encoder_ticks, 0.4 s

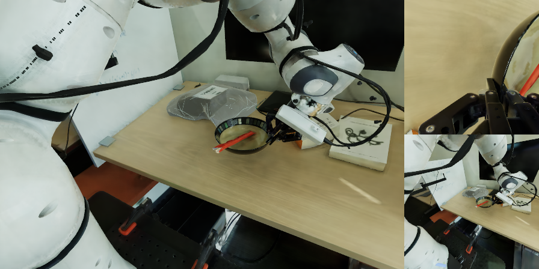R joints -13 46 -7 -95 39 120 -54, 599 -108 87, -7 52 -85, -9 85 52, 8. Camera -35 -304 602, 65 48 -58, 52 -85 -12
1894,2574,1965,962,2497,3417,1437,8

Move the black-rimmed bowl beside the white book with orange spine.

1839,2685,1963,1132,2470,3352,1425,0
